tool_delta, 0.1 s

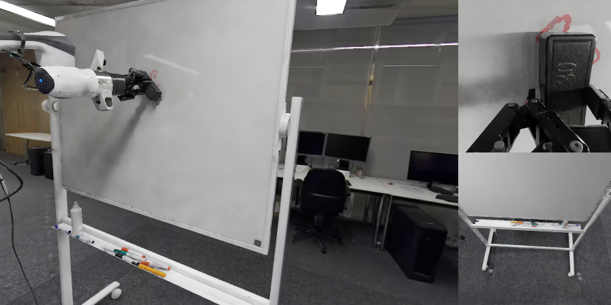R -332 -83 920, 51 -9 86, 54 -74 -40, 52. Camera 680, 1 17 99, 100 -7 0

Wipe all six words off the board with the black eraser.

R500506519497497505460
